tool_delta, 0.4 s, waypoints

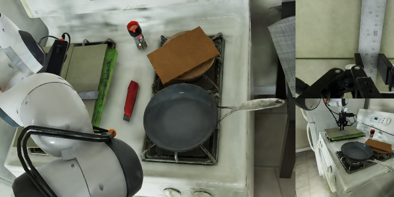R -539 820 542, -2 100 -3, -10 -3 -99, 26. Camera 901, -24 84 49, 96 28 0

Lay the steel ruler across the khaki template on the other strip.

R500492504504501500474
